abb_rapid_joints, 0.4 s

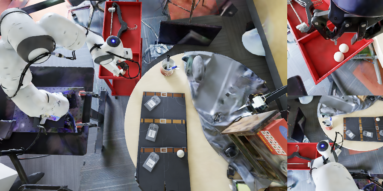R joints 47 25 -10 -137 15 160 -30, 401 281 34, -1 0 -100, 80 -60 -1, 56. Camera 559 -212 1197, 0 24 -97, 100 0 0
MoveAbsJ [47.1,25.1,-9.8,-137.5,14.5,160.5,-30.1], vmax, fine, tool0;
g_MoveTo 56.0;

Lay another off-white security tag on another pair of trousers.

MoveAbsJ [46.6,24.9,-10.1,-138.6,14.8,161.7,-31.6], vmax, fine, tool0;
g_MoveTo 55.6;
